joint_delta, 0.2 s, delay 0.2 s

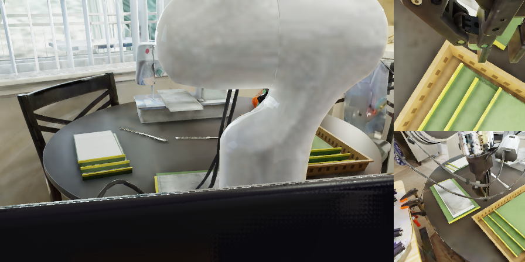R joints -8 9 -18 -149 -28 168 -122, 439 -214 119, 12 -24 -96, 82 56 -3, 27. Camera -407 143 433, 93 -14 -34, -15 -99 0

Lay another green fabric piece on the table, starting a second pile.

R379583587600675474379501
